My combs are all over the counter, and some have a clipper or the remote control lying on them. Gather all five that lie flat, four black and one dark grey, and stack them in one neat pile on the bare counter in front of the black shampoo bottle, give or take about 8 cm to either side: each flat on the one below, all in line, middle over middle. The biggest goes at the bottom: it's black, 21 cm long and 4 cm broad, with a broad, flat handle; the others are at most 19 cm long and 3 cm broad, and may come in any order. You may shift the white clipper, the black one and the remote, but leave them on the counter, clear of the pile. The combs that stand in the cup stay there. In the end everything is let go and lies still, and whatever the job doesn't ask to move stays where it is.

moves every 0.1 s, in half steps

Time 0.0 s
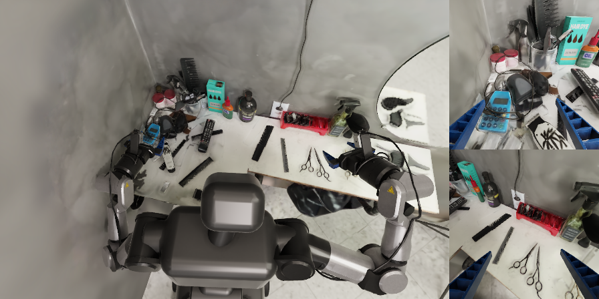C564 R604713356472558576594500535101e618713254 L421745388527528592596498473101e405760271

L535500510498502500475
L572502521494504502475
L606498529492510503486
L616496532492512505500
L626498531486514507500
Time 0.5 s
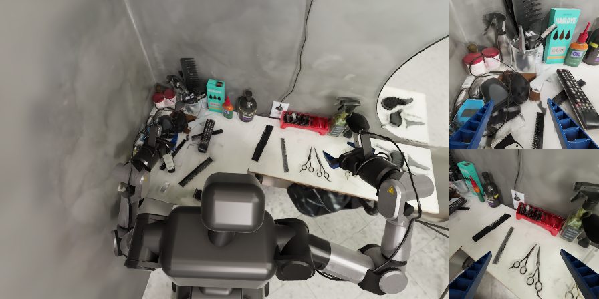C564 R604713356472558576594500535101e618713254 L442747394530536588595498468077e407759286

L632500531480516507500
L622502526471518514500
L610508518459518521500e497410653
L573508511456512525500e450350640
L540514503454508529500
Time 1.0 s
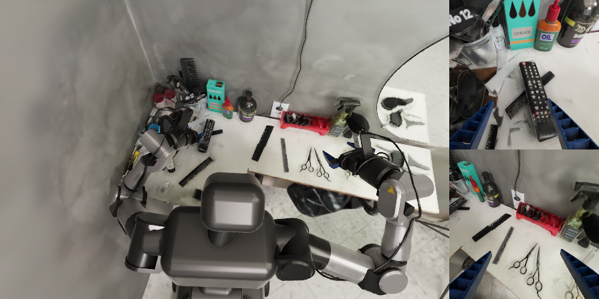C564 R604713356472558576594500535101e618713254 L468751398533568565590497457077e408740319

L518522505454496529500
L521520509456486525500e526336584
L529518514463480521500e555368570
L536510522471476516500
L541510519479480510500
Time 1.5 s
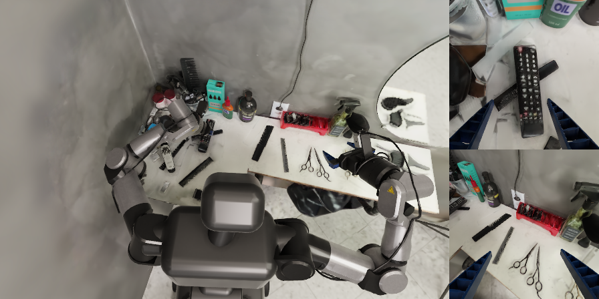C564 R604713356472558576594500535101e618713254 L475756400512591539596500472077e415707337

L539508519484482507500
L523504510492490505500
L508498503
hold
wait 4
L500524500
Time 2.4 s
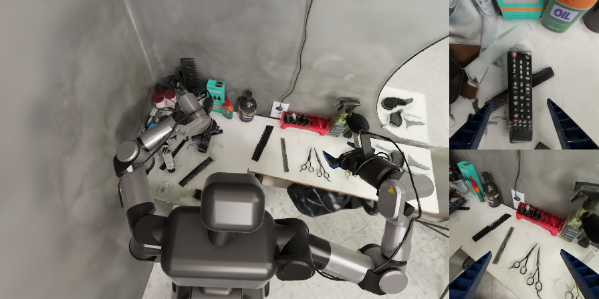C564 R604713356472558576594500535101e618713254 L479758402507593536598501478077e424703341

L498546500
L496556496
L498552496e490498497
L500538498e492486499
L492524501
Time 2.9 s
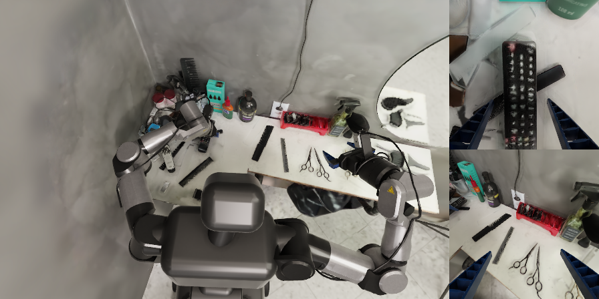C564 R604713356472558576594500535101e618713254 L479769402507593535598501478077e422705340

L498510500
L498506500
hold
hold
R487510509494486496461 L500500500500500500460
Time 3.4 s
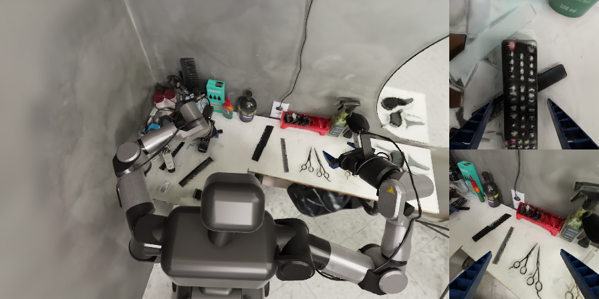C564 R603713356471559575593500537095e618711255 L479770402507593535598501478070e422705340

R473522516488470495461 L500500500500500500460
R462532525481458491475 L500500500500500500460
R458536529479452489493e511408549 L500500500500500500460e498476500
R456538531481450485500e504392560 L500500500500500500460e498472500
R460548529479450483500 L498500500500500500460
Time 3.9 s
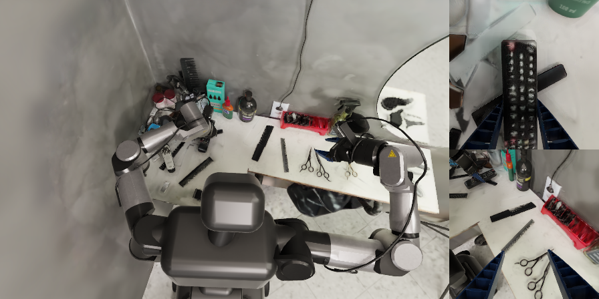C564 R592721362451572549569499572063e620693268 L479770402507593535598501478043e422702340

R458548529481450481500 L500500500500498500460
R462544531482450477500
R462546531484450475500 L500478496500504500490
R464550531486452473500 L500456494500508498490e492452495
R462552529488450473500 L497456484502526498490e473454488
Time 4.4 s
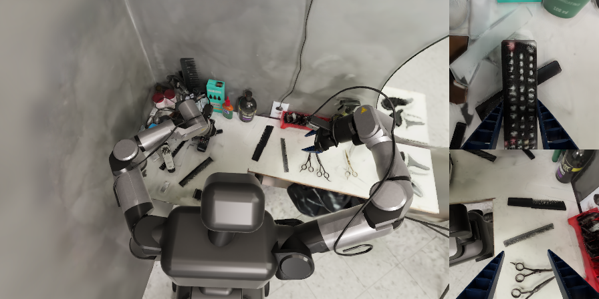C564 R580732370451586515527498596063e607667294 L478765400510593534596500472043e420699339

R458550529490448475500 L492470470502544500490
R456548531494448474500 L487490461500552500490
R456546531496448474500 L489496459500554500490
R454542531500448474500 L489500455500554498490
R454542531502446476500 L491498455500554498490
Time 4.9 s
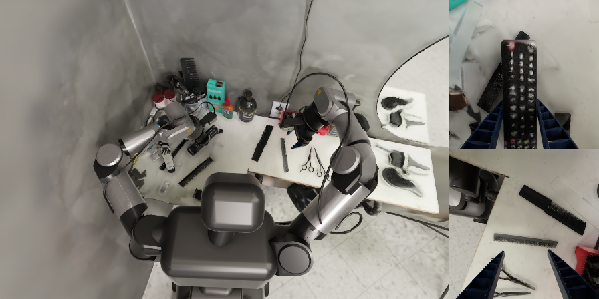C564 R569743378471596494478499598063e589666316 L476763390525593526570501428043e409697334

R454542533506446476500 L489502459498548500490
R454542533508448477500 L492502465498544498490
R452540531511446479500 L492520472498534498490
R452540533513446479500 L494536478500524498490
R450540532515446481500 L499538486500512500490
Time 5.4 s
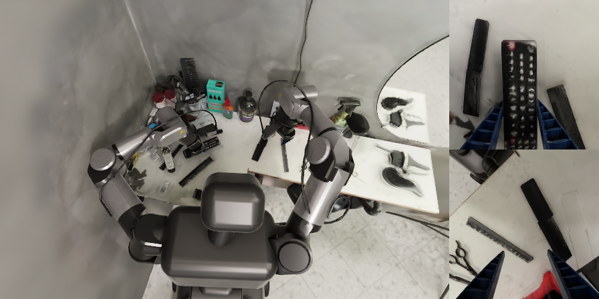C564 R558753387494600496435499576063e575668326 L474767383532593516542501409043e404699331

R452540529515448483500 L498532494
R458534525513454487500 L502516500
R461530521513460489500 L502506498
R469526518511466491500
R471522514510470493500
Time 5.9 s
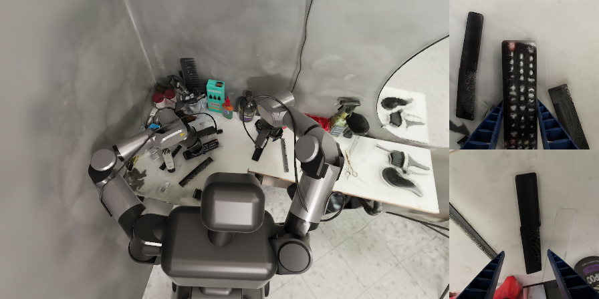C564 R549761394505600509412500547063e569668328 L474770382532593516542501409043e404701331

R483512509506484498500
R494506498502494500500e508508501
Re510508501
hold
hold
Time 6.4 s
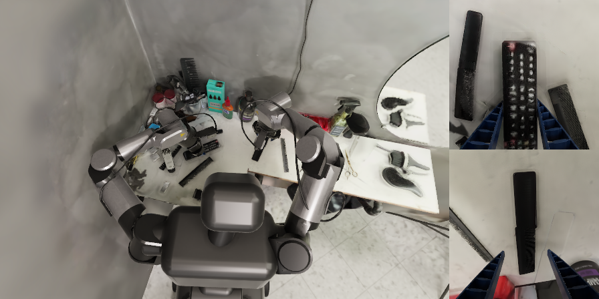C564 R548762394505599511409499542063e569669328 L474771382532593516542501409043e404700331

hold
hold
R500522500 L500498500500500498524
R500542500 L500496502500500498524
R500550498 L498472498500498500520
R500546498 L497448492498498502500
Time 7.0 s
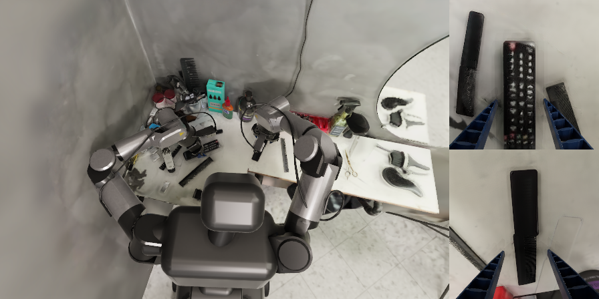C564 R547769394504599511409499542063e569672330 L474767381532594515543500410066e403699331

R500534498e511528509 L491446455497484508500
R502526498e513526507 L482462415493468517500
R496512498 L477484405491470519500
R498504500 L480498413491472517500
L483504431491478513500e497466490
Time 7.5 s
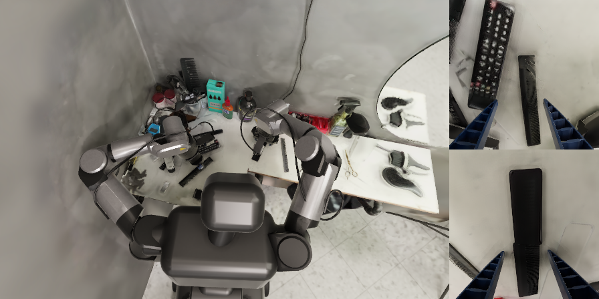C564 R548773394505599511409500542063e571675331 L470761363517598514564500423066e401691328

L488502447493484509500e499464490
Re508512501 L492498474498492504500
Re508512501 L497498492
hold
hold
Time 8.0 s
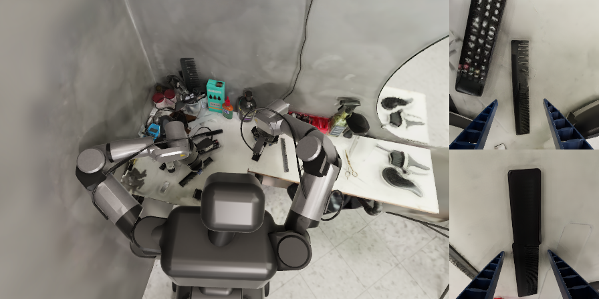C564 R547773394504599511409499542063e572676331 L468761356512598513569501428066e401687327

hold
hold
R500500500500500498460 L498530500500500500490
R500500500500500500460 L498558500500498500490
R500500500500500500460 L497560492496498500494
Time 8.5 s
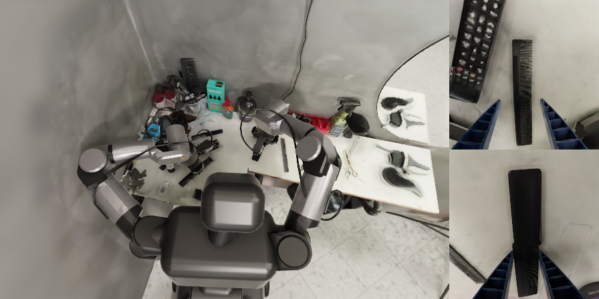C564 R547773394505599511409500542036e572677331 L468768357512598513570501428057e400689327

R500500500500500500464 L500544494
R500500500500500500464 L500524496
R500500500500500500464e506508502 L500510496e502494502
R500478500e510500497 Le504488500
R496458498
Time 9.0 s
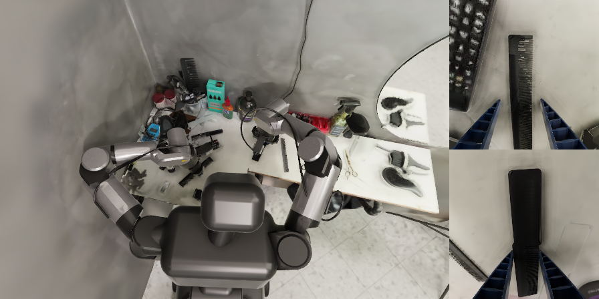C564 R548771393505599510409500542036e572676331 L468772356513598513570500428057e401690328

R466446494
R437444484502502500490
R406466470
R391486465500502500490
R395506463e455508513
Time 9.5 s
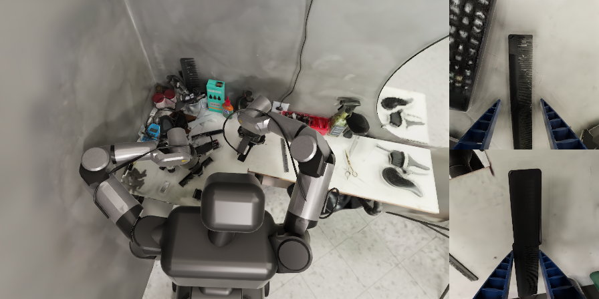C564 R529763388505599511411500546036e565672331 L468772356512598513570500428056e401689328

R410514470500500500490e461518515 Le504486500
R440536478 Le504484500
R467548488
R487546491
R491536491
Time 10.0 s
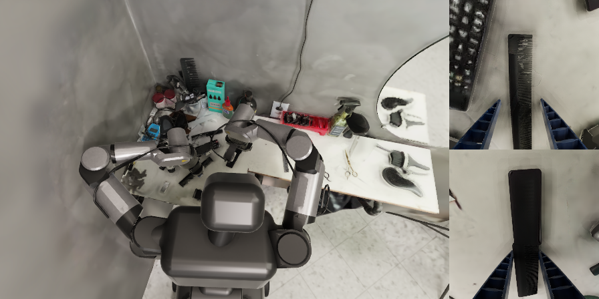C564 R518772384505599511411500546036e562682335 L468772356512598512570500428056e401688327

R498518496
R498506498
hold
hold
hold
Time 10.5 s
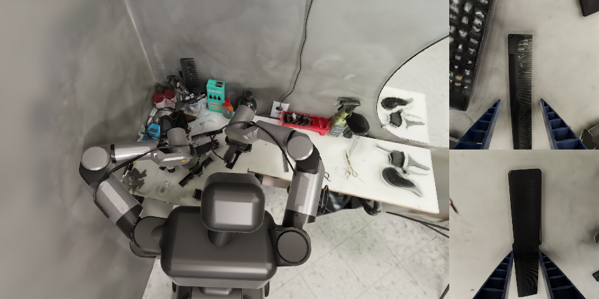C564 R518773384505599510411500545036e563684336 L468772356512598512570500428056e401688327

hold
R500498500502502500517 L500500500500500500460
R500496500502500500517 L500500500500500500460
R502468500500498500515 L500500500500500500460
R504440502 L502500500500500500471
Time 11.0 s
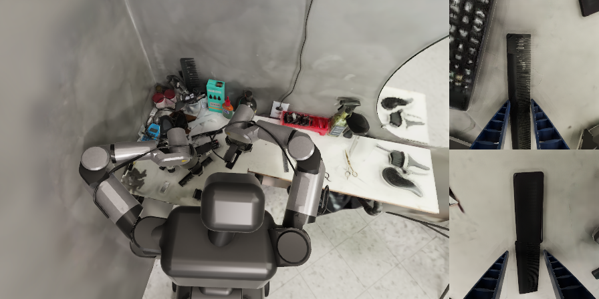C564 R518770383505599510411501545051e565683335 L468772356512598512570500428029e401687327

R544434499500490502500 L502500500500500500471
R586442492500478502500 L500500500500500500471
R621468484498474500500e599466453 L504476502
R629490479496470502500e599478447 L506450504
R639502480494472500500 L544444533504492500490
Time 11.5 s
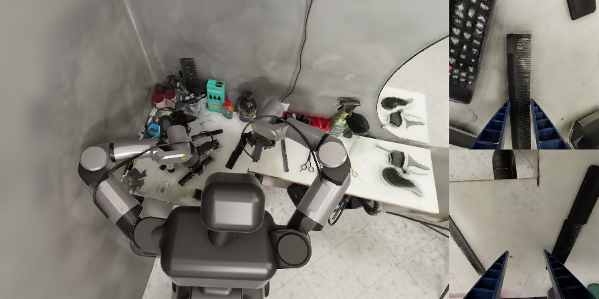C564 R543761380502600509402500522051e584676326 L470767356512599511571500429029e404686328

R635504479494472500500 L578454555504484500490
R617506478496476500500 L609472563502482500490
R603506481496480500500 L617488568502480500490e622490552
R579504486496484500500 L619496568502480500490e631494541
R563504490498490500500e522492474 L615494572502478500490
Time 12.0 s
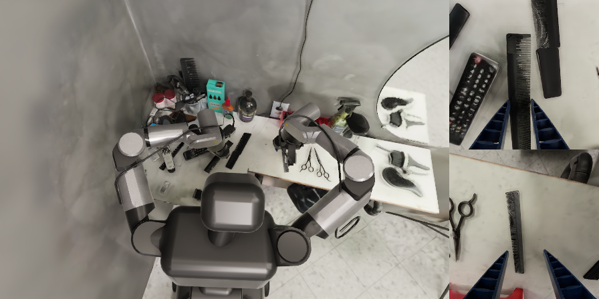C564 R568762376500600505400500500051e599678315 L497763372509599514582500443029e431685340

R532502494e507488485 L609498565502480500490
R514498499 L602502559502482500490
L575518545500486500490
L552534530500490500490
L523538514e540512495
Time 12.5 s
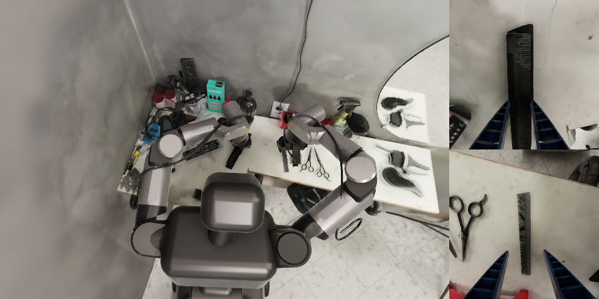C564 R571762375500600505400500500051e600676313 L517768383508599515589500454029e456690341

L506532506e514504497
L496512506
Re494490500 L500504504
Re494490500
hold
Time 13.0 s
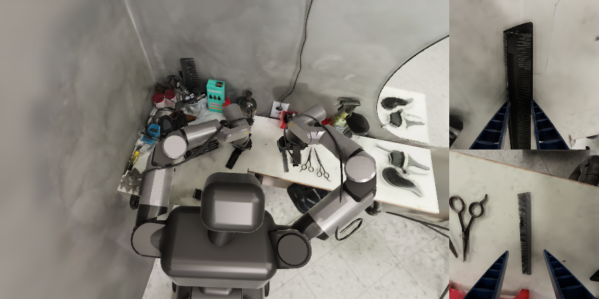C564 R571761376500600505400500500051e599675313 L517771384508599515589500454029e458691341

hold
hold
hold
hold
hold
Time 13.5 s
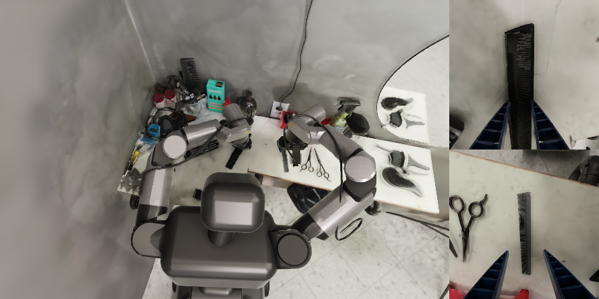C564 R571762375500600505400500500051e599675313 L517771384507598516589501454029e458691341

hold
L500498500500500500521
L500496500500500500521
L498472500500500500518
L496448502
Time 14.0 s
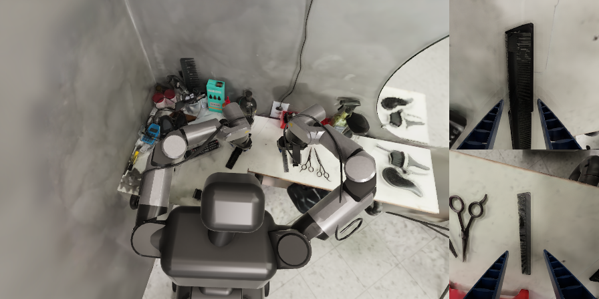C564 R571762375500600505400500500051e599675313 L517768384507599515589501454049e457690341

L465442522502520498500
L435452539502540498500
L409476550502546498500
L407496551502550498500e434502505
L403504551500548498500e444508504
